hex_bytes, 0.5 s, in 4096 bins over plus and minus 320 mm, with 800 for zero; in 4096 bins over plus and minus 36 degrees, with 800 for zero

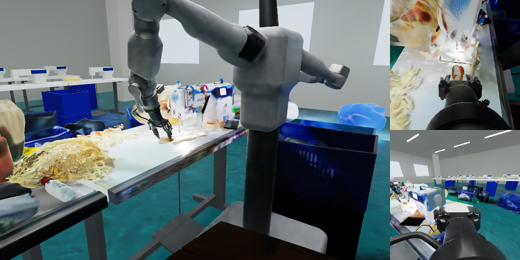R 365 159 1693, -96 27 9, 9 2 100, 88. L -138 346 1106, 22 88 42, 89 0 -46, 62. Camera 362, 0 27 96, 100 0 0

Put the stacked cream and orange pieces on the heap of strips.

8008008008008008000007F67FD80A80A7FA7FBEB3
